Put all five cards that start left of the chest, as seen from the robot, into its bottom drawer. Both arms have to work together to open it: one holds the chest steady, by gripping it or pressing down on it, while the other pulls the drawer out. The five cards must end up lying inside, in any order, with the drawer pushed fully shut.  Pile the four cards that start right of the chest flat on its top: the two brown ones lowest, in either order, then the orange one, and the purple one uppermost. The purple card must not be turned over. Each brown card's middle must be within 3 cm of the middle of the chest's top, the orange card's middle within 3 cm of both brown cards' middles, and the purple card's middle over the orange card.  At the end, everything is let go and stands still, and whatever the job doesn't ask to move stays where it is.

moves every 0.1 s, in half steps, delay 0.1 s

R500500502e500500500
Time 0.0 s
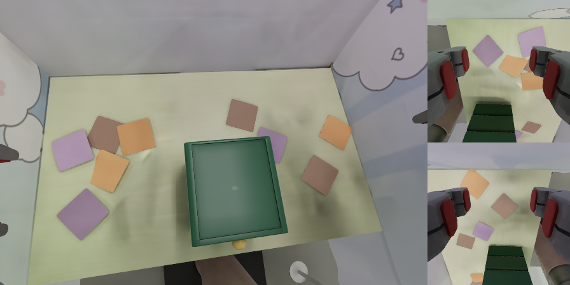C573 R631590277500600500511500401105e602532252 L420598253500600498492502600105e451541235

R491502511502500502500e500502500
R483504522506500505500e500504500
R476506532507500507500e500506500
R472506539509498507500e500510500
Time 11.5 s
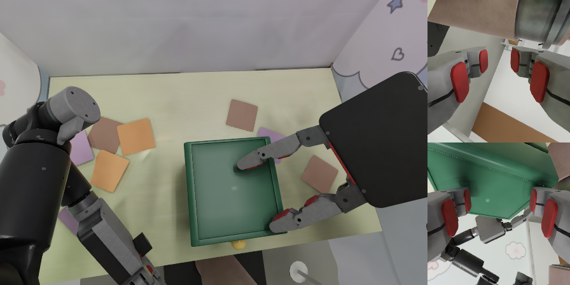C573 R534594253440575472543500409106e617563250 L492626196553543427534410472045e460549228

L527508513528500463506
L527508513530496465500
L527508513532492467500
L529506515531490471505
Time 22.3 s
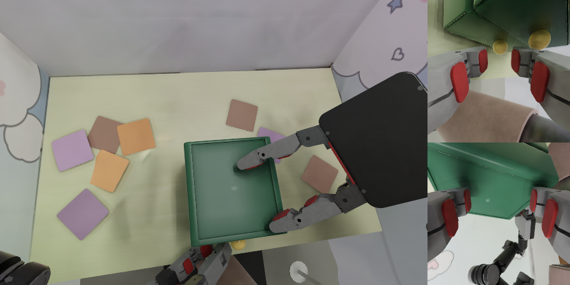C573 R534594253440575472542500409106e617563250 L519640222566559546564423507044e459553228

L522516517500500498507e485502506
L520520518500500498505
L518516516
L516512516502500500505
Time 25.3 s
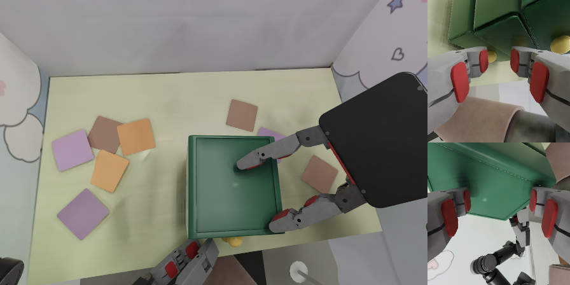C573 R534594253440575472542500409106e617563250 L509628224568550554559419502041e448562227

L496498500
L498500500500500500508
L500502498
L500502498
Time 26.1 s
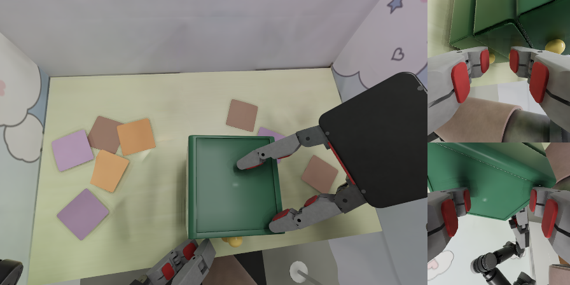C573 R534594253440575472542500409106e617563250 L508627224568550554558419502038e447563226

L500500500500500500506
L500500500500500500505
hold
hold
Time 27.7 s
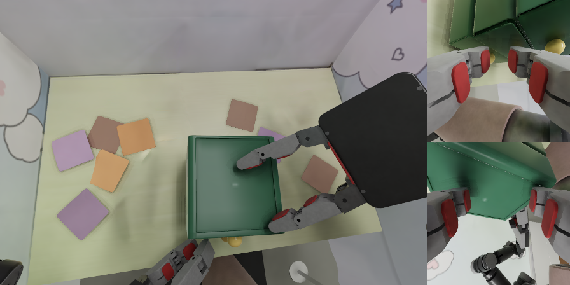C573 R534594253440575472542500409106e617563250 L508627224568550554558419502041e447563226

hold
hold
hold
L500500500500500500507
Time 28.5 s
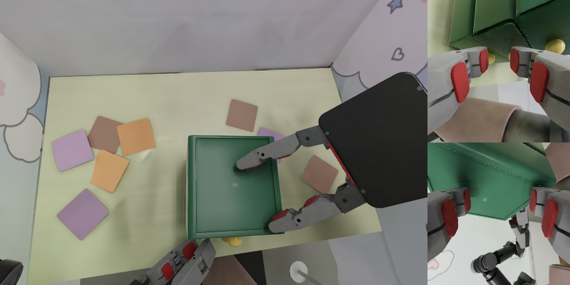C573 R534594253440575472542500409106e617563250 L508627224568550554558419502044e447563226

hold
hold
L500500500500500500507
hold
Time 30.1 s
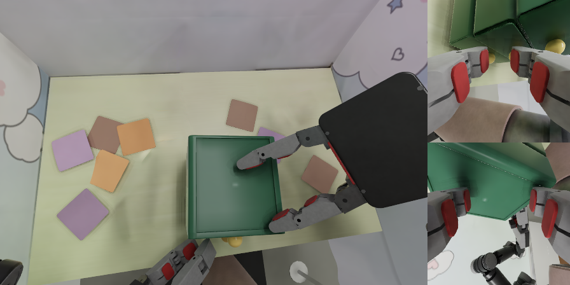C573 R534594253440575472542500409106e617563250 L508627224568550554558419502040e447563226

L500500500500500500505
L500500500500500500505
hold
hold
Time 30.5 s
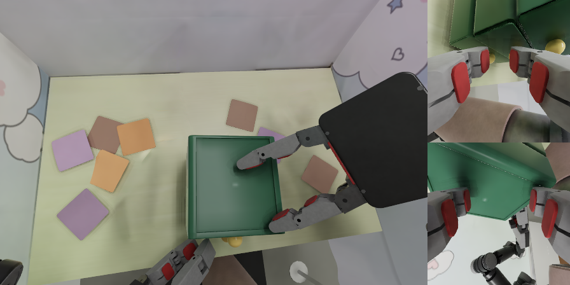C573 R534594253440575472542500409106e617563250 L508627224568550554558419502038e447563226

L500500500500500500507
hold
hold
hold
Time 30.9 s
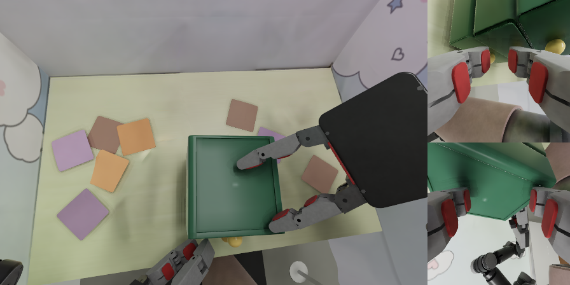C573 R534594253440575472542500409106e617563250 L508627224568550554558419502038e447563226

L500500500500500500507
hold
hold
L500500500500500500508
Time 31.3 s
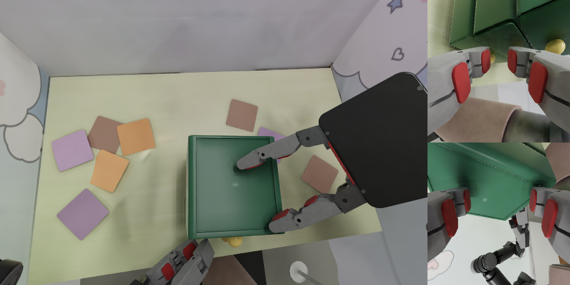C573 R534594253440575472542500409106e617563250 L508627224568550554558419502040e447563226

hold
hold
hold
R500502500 L500500500500500500506
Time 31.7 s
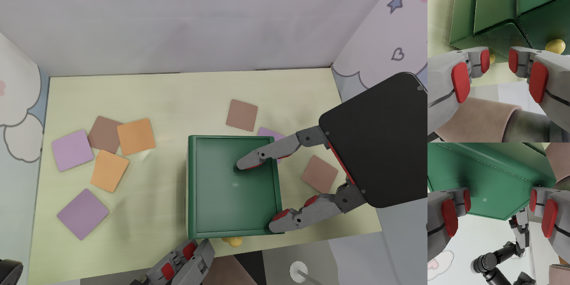C573 R534594253440575472542500409106e617563250 L508627224568550554558419502042e447563226

hold
hold
L500500500500500500505
L500500500500500500505
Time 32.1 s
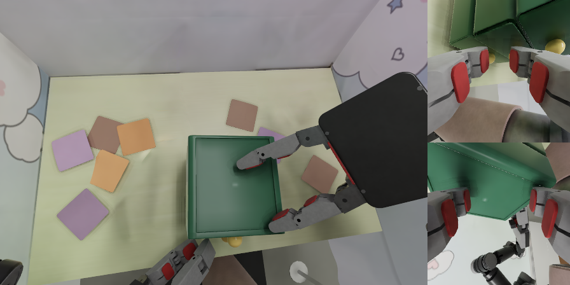C573 R534594253440575472542500409106e617563250 L508627224568550554558419502043e447563226

hold
L500500502
L502500502500500500508
L502500504
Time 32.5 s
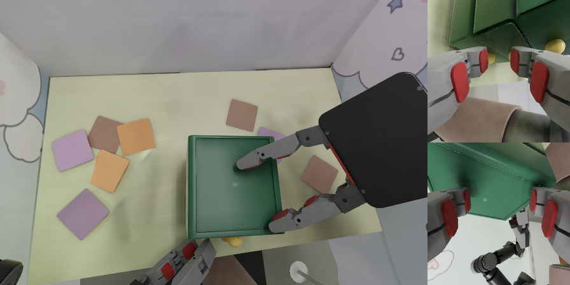C573 R534594253440575472542500409106e617563250 L508627224568550554558419502044e447563226

L501500506
L501500506
L502500504500500500507
L502500504
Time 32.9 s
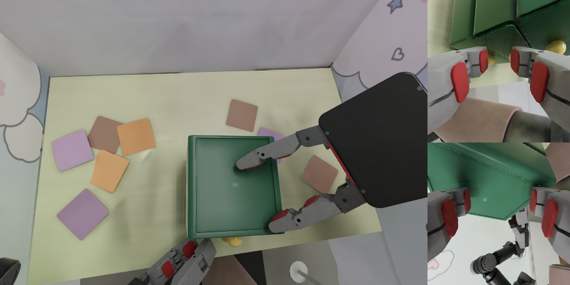C573 R534594253440575472542500409106e617563250 L508627225568550554559419501043e447562227

L502500504
L502500504500500500506
L501500506
L501498506
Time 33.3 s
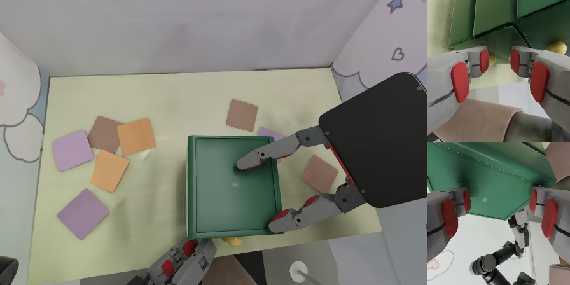C573 R534594253440575472542500409106e617563250 L508627226568550554559419501041e447562227

L501498506e487498505
L501500506500500500508e487498505
L501500506
L502500504
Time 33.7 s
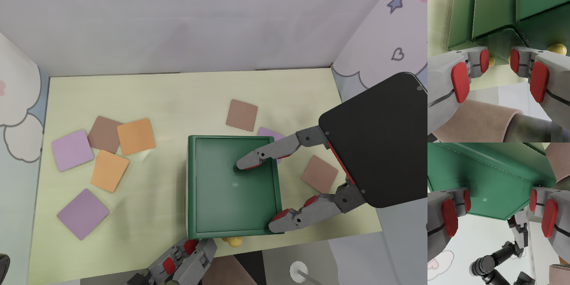C573 R534594253440575472542500409106e617563250 L509627227568550554559419502039e445560228

L502500504500500500505
R502500500 L501500506500500500505
L501500506
L502498504
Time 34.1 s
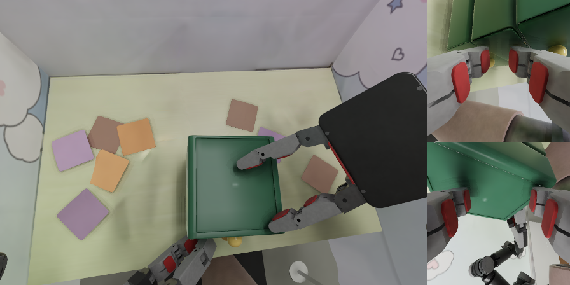C573 R534594253440575472542500409106e617563250 L509627227568550554559419501037e445559229

L502498504500500500507
L500500504
L499500506e490500503
L502500504
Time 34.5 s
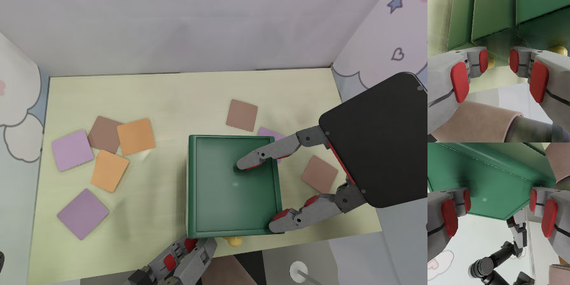C573 R534594253440575472542500409106e617563250 L509627228568550554559419502042e445558230

L499500506
L499500506500500500505
L500498504
L500498504500498500505
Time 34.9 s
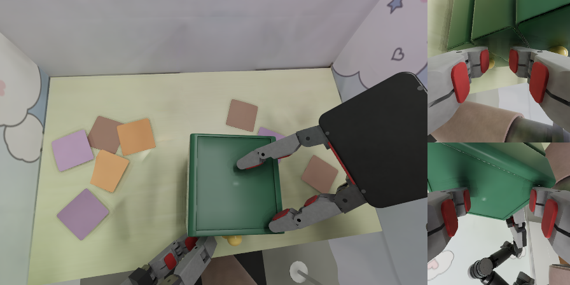C573 R534594253440575472542500409106e617563250 L509627229568550554559419501041e444557230

L501500506
L501500506
hold
hold
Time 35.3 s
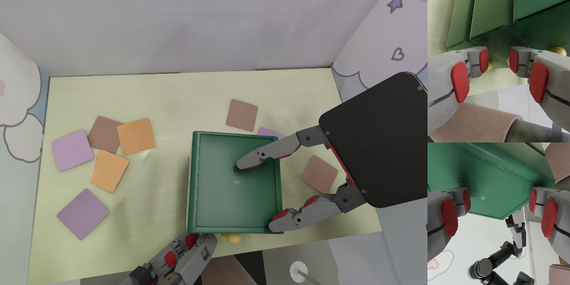C573 R534594253440575472542500409106e617563250 L509627230567550554559419502042e444557230

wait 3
L500500498502502502500
L501502492503504506500
R498500500 L502514484499504510500
R496500500 L507524477493504511500
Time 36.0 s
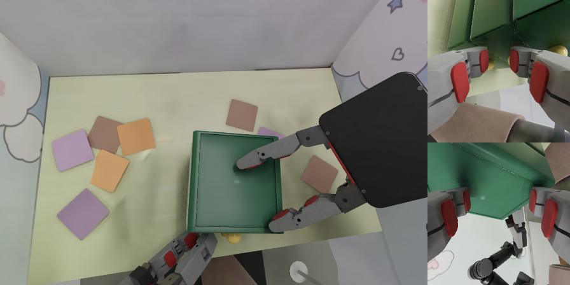C573 R534594253440575472542500409106e617563250 L509628229566552554561421500042e445556231

R496500500 L515540471490508517500
R496498500 L524554468487510523500
R498494500 L532544487496510520500
R500492500 L538528504506512515500
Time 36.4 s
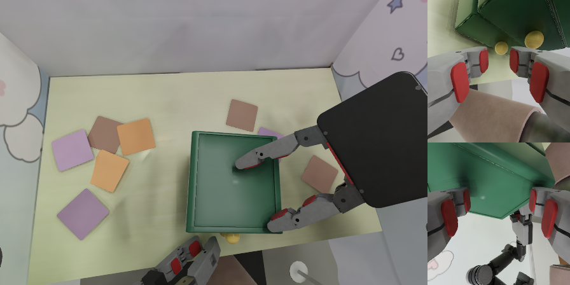C573 R533594253440575472543500410106e616562250 L513637223561564546572430503042e450551232

R505494494498500498500 L531518507505508511500
R507496489492500495500 L523510507504504504500
R507496487490500495500e511490509 L512504503
R507496487492502497500e511492507
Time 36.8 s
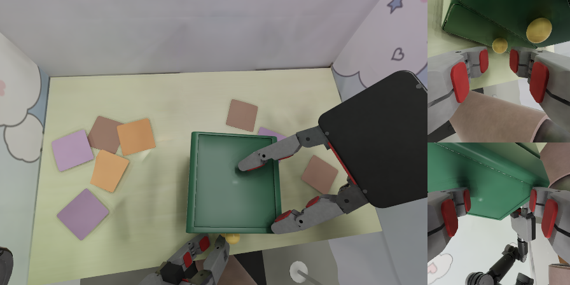C573 R535594251442576469543496410106e616561251 L518641225559567545576435497042e455546233

R507498495
hold
hold
hold
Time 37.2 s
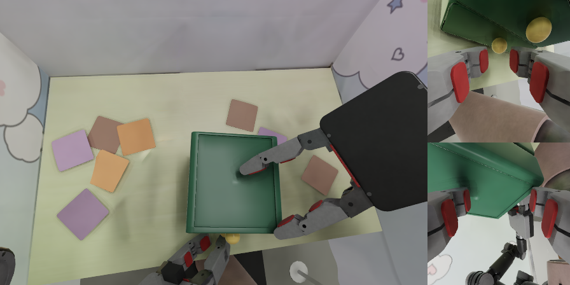C573 R535593250443575468542493410106e617560251 L518641225559567545576435496042e456546232

hold
R500502500
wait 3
R500506500
R500508500
R500506500
hold
hold
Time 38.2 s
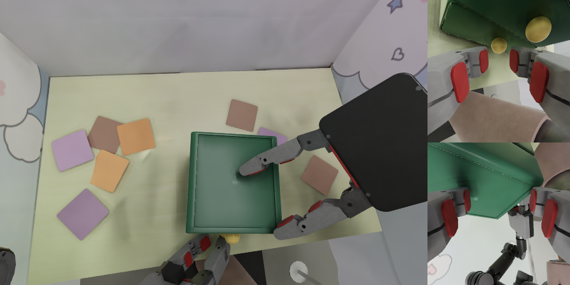C573 R535594250442575467543493410106e617561251 L518641225559567545576435496042e456546232

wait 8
R500502500
hold
hold
hold
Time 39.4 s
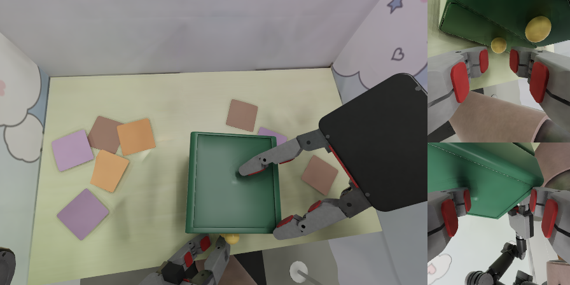C573 R535594250442575467543494410106e617561251 L518641225559567545576435496042e456546232

hold
L502502502
L502504502
L502502504
L504502502
R500502500 L504502502
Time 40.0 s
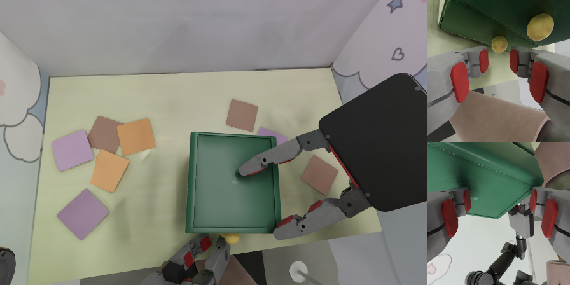C573 R535594250442575467543494410106e617561251 L519642225559567545576435496042e456546233

L502502502498498500500
L502502504
L504502504
L502502502
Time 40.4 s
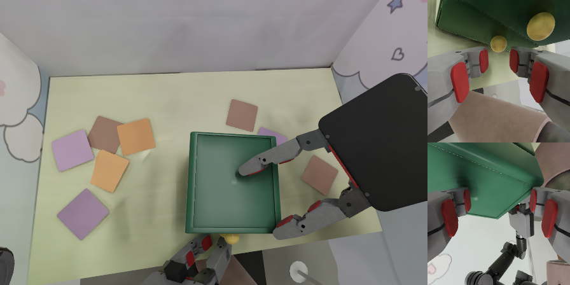C573 R535594250442575468543494410106e617561251 L520642225559567545576435497042e456546233

L502502502
L502504502
L504504502
L504502502
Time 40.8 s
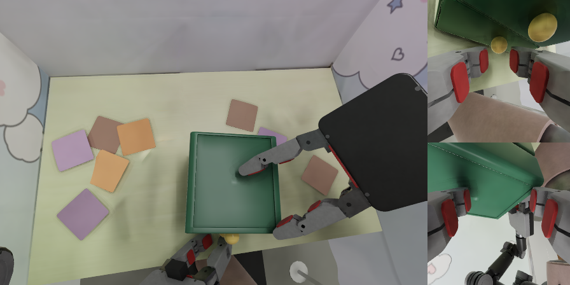C573 R535594250442575468543494410106e617561251 L520643226559567545576435497042e456545233

L502502504
L502502504
L502502504
L504502502
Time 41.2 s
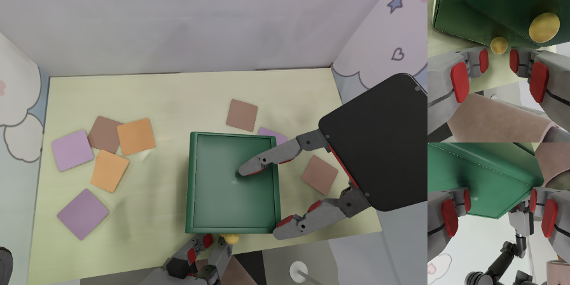C573 R535594250442575468543494410106e617561251 L520643226559567545576435497042e456545233

L504502502
L502502502
R500502498 L502502502
L502504504
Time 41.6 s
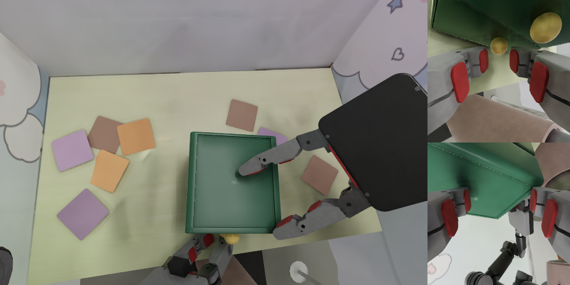C573 R535594250442575468543494410106e617561251 L521644227559567545576435497042e456545233

L504504504
L504502502500498500500
L502502502
L502502502
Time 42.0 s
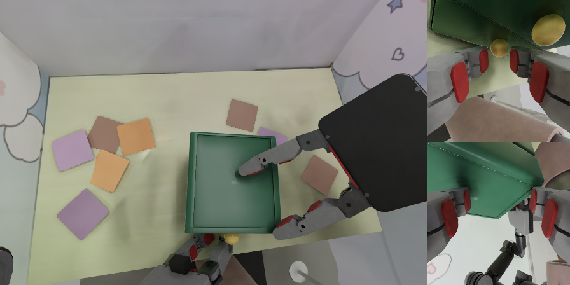C573 R535594250442575468543494410106e617561251 L521645228558567545576435498042e456545233

L502502502
L502502502
L504502502
L504504502
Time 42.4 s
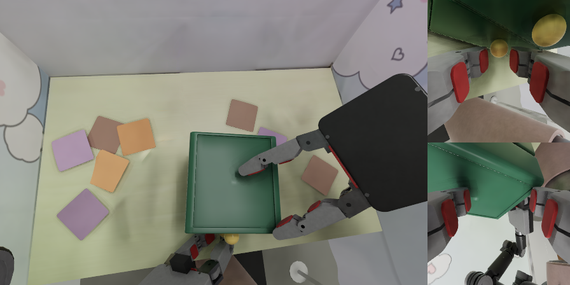C573 R535594250442575468543494410106e617561251 L522645228558567545576435498042e456545233

L502504504
L502502504
L504502502
L504502502
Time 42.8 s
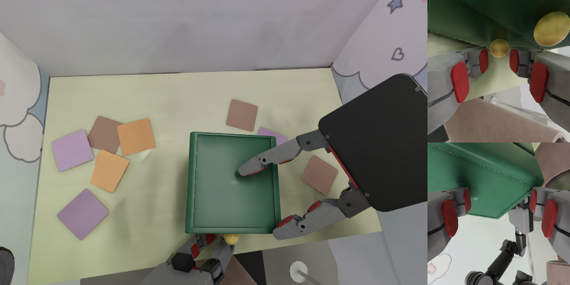C573 R535594250442575468543494410106e617561251 L522646228558567545576435498042e456545233

L502502502
L502502502
L502502502
L502502502500498500487
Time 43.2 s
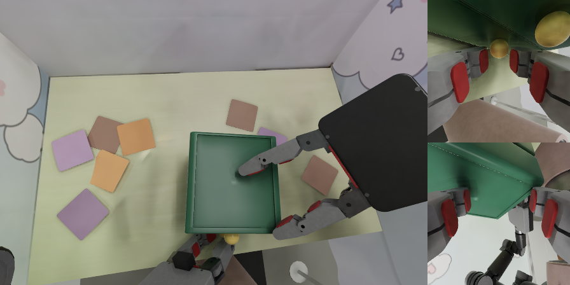C573 R535594250442575468543494410106e617561251 L523646229558567545576435498042e456545233

L500500500500498500487
L500500500500500500506
hold
hold
